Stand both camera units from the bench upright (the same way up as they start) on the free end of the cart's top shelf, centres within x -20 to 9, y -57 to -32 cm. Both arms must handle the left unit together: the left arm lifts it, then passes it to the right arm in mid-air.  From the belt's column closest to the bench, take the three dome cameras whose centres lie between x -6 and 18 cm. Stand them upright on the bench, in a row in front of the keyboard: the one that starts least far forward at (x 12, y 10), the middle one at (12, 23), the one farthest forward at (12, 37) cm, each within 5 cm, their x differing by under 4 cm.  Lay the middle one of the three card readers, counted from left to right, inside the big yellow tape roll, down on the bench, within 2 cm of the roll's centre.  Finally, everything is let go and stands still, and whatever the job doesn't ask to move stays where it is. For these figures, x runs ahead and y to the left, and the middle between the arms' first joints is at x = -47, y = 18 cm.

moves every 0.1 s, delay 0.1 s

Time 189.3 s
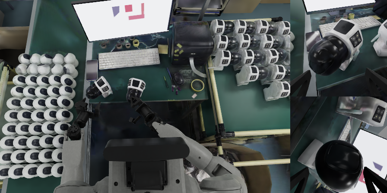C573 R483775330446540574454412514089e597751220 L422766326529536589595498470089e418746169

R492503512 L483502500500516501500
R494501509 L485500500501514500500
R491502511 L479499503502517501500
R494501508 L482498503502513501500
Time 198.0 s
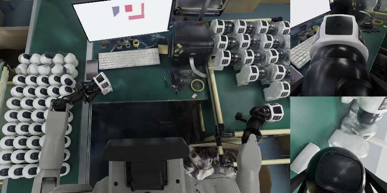C573 R665768309556539573499412547087e598736168 L426762345575530559562499421075e390744204

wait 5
R499502500
R499502500
R500502500
R497500496
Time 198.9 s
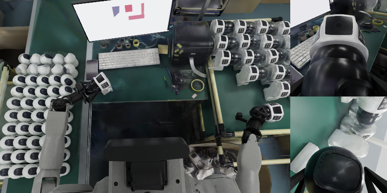C573 R665768310556538574498412547089e597736167 L426762345575530559562499421075e390744204

R494499493e487503495
R492498490e484504494 L506496499500499500490
R491498489 L512492498
R486495483 L520487496499498500490
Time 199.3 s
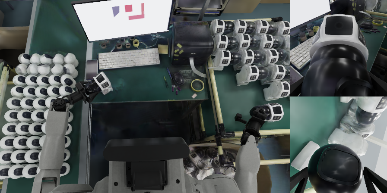C573 R663767307556538574499411546089e593736164 L428760345575529560562500422075e391744204

R482490477 L525487494499497500490
R475485471e470493473 L532485493499497500490
R469486469499499502500e461493472 L537482492499497500490
R453479478500494503500 L541482492500497500490
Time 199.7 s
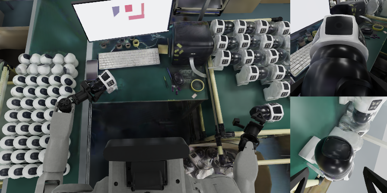C573 R654761298555538574498411546089e586733156 L439752344572530563566499425075e394746202

R441472487501489504500 L543482491500496500490
R434470496501485506500e470488477 L546489491499496500490
R430476501500483510500e467495485 L549492490500496499490
R434485508500482514500 L550495491500495499490
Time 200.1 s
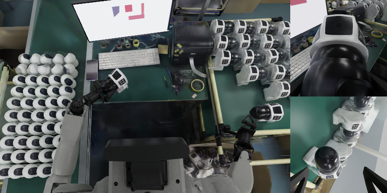C573 R629750294537541583497411546089e577728146 L457746342568530567570499429075e403750200

R438491512499481516500 L550497491500495500490
R442492514497480515500e498507507 L550497491500495500490
R443493515497479515500e494515515 L550497492500495500490
R442490519500480517500 L547496493500495500490
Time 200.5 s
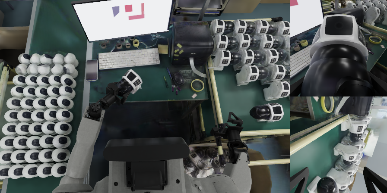C573 R604748298501551586504414551089e575729147 L477745340563530572575499434075e416754199

R440489520501480516500 L544495494500496499490
R438489519502478512500e511514519 L537494495501496499490
R436490518504476510500e507517523 L531494497501496500490
R435488521508477509500 L524496498501497501490
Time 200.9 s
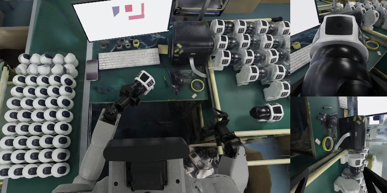C573 R578744304465546582505414550089e577735154 L493744338559530575579499438075e427757198

R436489520510477506500 L520497498
R440492518512478502500 L510498499
R441491518514478500500 L503499500
R441491518515479500500
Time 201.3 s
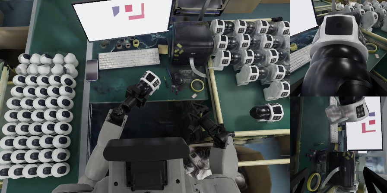C573 R551741310437531571496407536089e580741164 L498743337559530575579498439075e431758198

R442490519516479500500
R442491520515480500500e534511543
R442492521514481500500e542509550
R445498524510485498500e537509552
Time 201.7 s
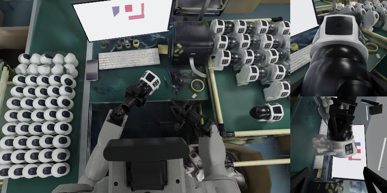C573 R527737315419515557492401515089e584747179 L498743337558530576579499439075e431758198

R449503528506490498500e520512553
R462500529504497499500
R471500525
R486500515e502504518
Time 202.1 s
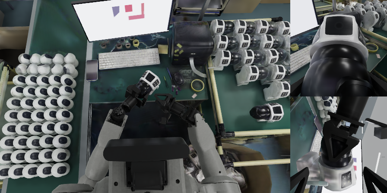C573 R510738324415514550489401508089e590750193 L498743337558530576579500439075e431758198

R495501506e509499509
R502501500
R503500501
hold
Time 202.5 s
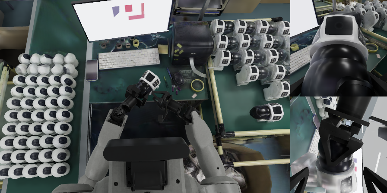C573 R509739325415515550488401508089e590751197 L498743338558530576579500439075e431758198

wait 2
R492501505500501502500
R483503510
R478505512e491506516
R480501515500501501500e494506519
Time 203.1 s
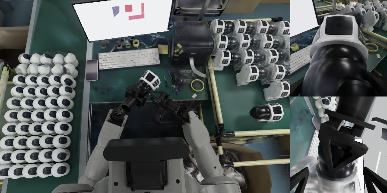C573 R504741327415513551490401510089e587752198 L498743338558530576579500439075e431758198

R484501515
R485502515
R483502514
R481501513
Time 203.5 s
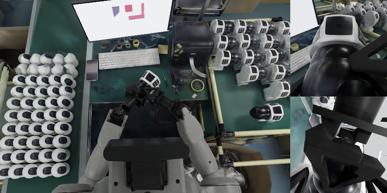C573 R496741332415512552491401510089e583755205 L498743338558530576579500439075e431758198

R490501509
R497500504
R500500501500500499460
R500501501500500499460
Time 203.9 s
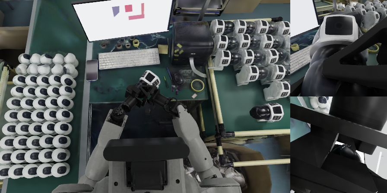C573 R493742334415513551491401510084e580756207 L498743338558530576580500439076e431758198

R500500501500500500460
R501501500500500500460
R500500500500500500460
hold
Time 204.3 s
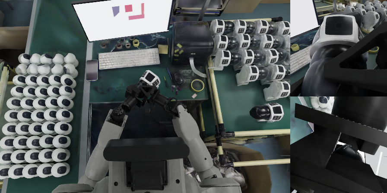C573 R493742334415513551491401510083e580756207 L498743338558530576580500439076e431758198

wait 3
R500497500 L500503500
R500495500 L500504500
R500497500 L500504500
R500496500 L500503500
R500496500 L500502500
R500496500 L500503500
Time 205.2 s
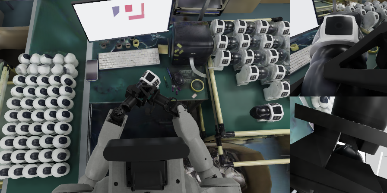C573 R493742334415514552490401510083e580756207 L498743338558530576579499439076e431758198

R500496500 L499503500
R500497500 L499503500
R499498500 L499503500
L499503501
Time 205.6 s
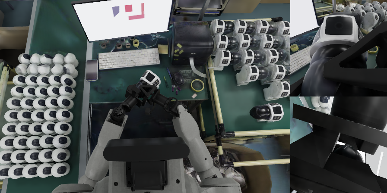C573 R493742334416514552490401511083e580756208 L498743338558529576579499439076e432758198

L499502501
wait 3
L499501500500499500514
L499501500500499500509
L500501500499499500508
R500497500 L501501499
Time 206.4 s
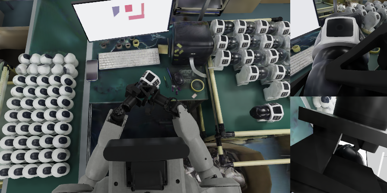C573 R493743334416515552489401511083e580756208 L498743338557529577580501440084e432758198

R500497500
hold
hold
hold
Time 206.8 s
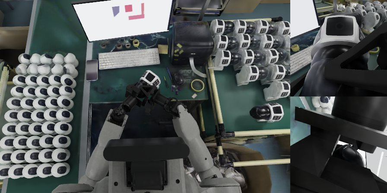C573 R493742334416514552490401511083e580756208 L498743338558529576580500440084e432758197

L492496488
L483491477
L474489467
L470491462
R513501500500502500490 L470492463501501505500
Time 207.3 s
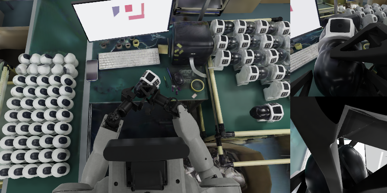C573 R493742334416514552490401510083e581756207 L489738328557529577581499441084e426754188

R525502500500505500490 L472492465503501508500
R542504498500508500490 L478499482507499516500
R551507496499510499490 L484504497511498522500
R560508495499511499490 L490506504512499523500
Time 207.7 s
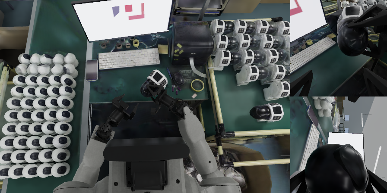C573 R508741335421513560491401510083e585753201 L480738319549534580580520443084e414749179

R565508495498512500490 L488503507513499523500
R567508494498512500490 L489504507512499524500
R567508494499512500490e523482470 L489504506512498524500
R565508494499512500490e521482472 L488504507512498524500
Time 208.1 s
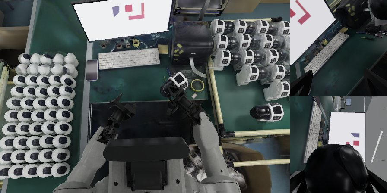C573 R535743335433513573494401511083e592748190 L476739321534534587569554452084e403746183

R567509494498513499490 L488505507511498524500
R568509495498513499490 L487506508511498524505
R567510495498513500490 L487504509512498524505
R567511495498513500490 L484505508511497524500e488495510
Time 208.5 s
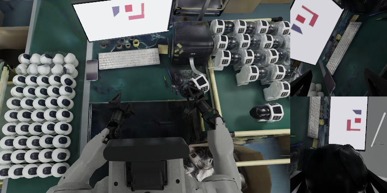C573 R562744335447514584494401513083e598743181 L471742323520530593546581464087e394743188

R569509496499513500490 L482504508511496524500e493497505
R569508496499513500490e509490488 L466505508504488518500
R569509496499513500490e510490491 L452507506497482512500
R569509496498513499490 L445502506492479504500e516507488
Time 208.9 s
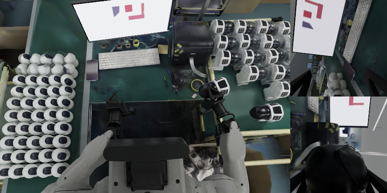C573 R590746335463514592497401514083e600740177 L458745325497529596528592473088e393743189

R571508496498514499490 L445498505490479497500e535515480
R568509497499513500490 L448500500488477491500
R564513497500512500490 L453504497486477489500
R545526498499508500490 L446502499486475489500e583529492
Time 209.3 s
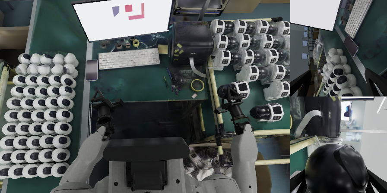C573 R617749335480515597499401515083e602738176 L439745327475542587539587469088e405747186

R529534499499505500490e503501505 L436500500485472488500e593530507
R515537500e502501505 L429504499481470488500e598530524
R509536499 L423509499477468488500e591528543
R507523500 L419515499473468491500e574525560
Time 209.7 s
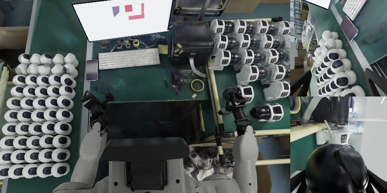C573 R624763334484516598500401516083e602739178 L423745326461556573552579467088e423754189

R506512501 L419523499468469493500e561520572
R504507502 L424531498465473495500e549515577
R503507501 L429535498463477497500e541510580
R503508500 L436538499465481499500e534505574
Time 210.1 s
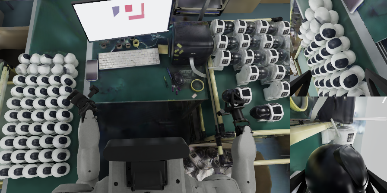C573 R625767335485515598500401515083e601740179 L401753325448575542563566459088e437759205

R502508500 L446539501469485499500e527501565
R502505500 L462536505481492499500e523499543
R502503500 L477531509494497499500
R502503500 L493517505
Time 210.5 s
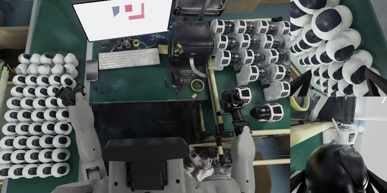C573 R625768335485514598500401514083e601740179 L383766326445582515569554452088e444760222

R502504499 L499508499e508500502
R502504499 Le508500503
R502503499
R502503499
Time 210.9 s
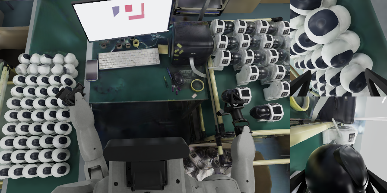C573 R625768335485514598500401514083e601740179 L384769326446583513570553452088e447760222

R502503499
R502503499
R501502500
hold
R501501500500500500514 L494507502
R500501500500500500508 L488515503
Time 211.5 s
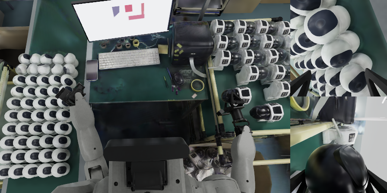C573 R625768335484514598500401514083e601740180 L383769326446583514570553452088e447760222

R500501500500500500507 L485521503e506499504
R500502500 L483521502e507499505
R499503499 L487521503
R499504499 L493523505
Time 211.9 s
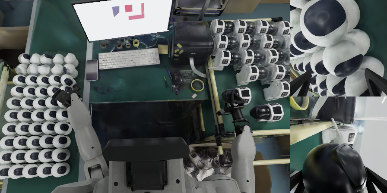C573 R625768335485514598500401514089e601740180 L376777327445583513569554452088e447760223

R499504494 L490521504
R500503489 L488519503
R500503486 L493511502
R500504484 L496503501
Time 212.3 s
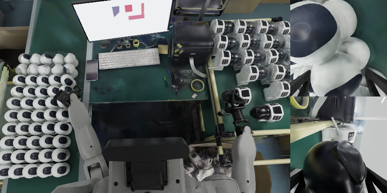C573 R627767333485514598499401514089e601739178 L373784328446583513570552451088e447760224

R499502476 L499500501500500500460
R500500468 L499500501500500500460
R500498460 L500501500500500499460
R496497457 L500500500500500499460
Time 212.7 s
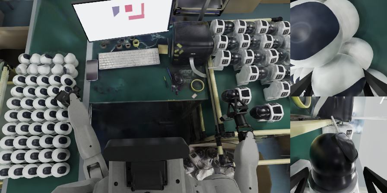C573 R628765323485514598498401514089e600736169 L373784328446583513569553451072e446759224

R484481468 L500500500500500499460
R474469479 L501501500500500500460
R472467488e474500482 L501492500
R478471491e471506489 L502484500
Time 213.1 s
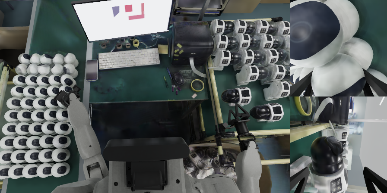C573 R621754314484514598498401514089e596731159 L373784328447584513570552451072e446759224

R487487494 L508477500
R493499497 L511470503
R498504499e485510505 L515473504
R499504499e481513507 L513478503
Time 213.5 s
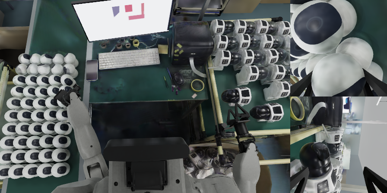C573 R618750312484514598498401514089e589733157 L377775328447584512570552451072e447759225

R499502499 L507488502
R498503499 L503495502e508499503
R499502499 L499497501e506499503
L500497501
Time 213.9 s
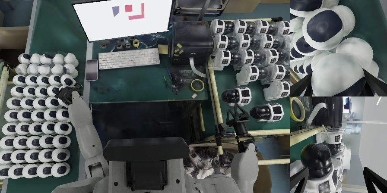C573 R618750313485513598500401513089e586735158 L379773328447584513570552451072e448759226

L499497501
L498497501
L498497501
L499498500
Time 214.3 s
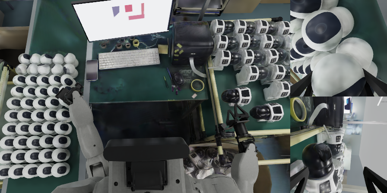C573 R618750312484514598500401514089e586735158 L380773328447584513570552451072e449759226

hold
hold
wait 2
R497501502500498505500 L512499507500503500490
R493503503500496509500 L524498514500506500490
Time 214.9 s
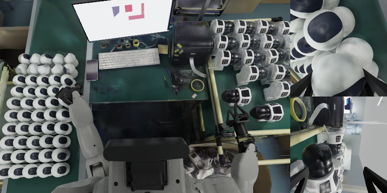C573 R617751312483514598502401514089e586736159 L380772328446583513569553451072e450759227

R488506506501494515493 L541497525500510500490
R484507508501492520493e504507512 L551496531500513499490
R480509510500490524489e509506514 L557497531500515499490
R480508512501490526493 L559497528500516499490e500500503
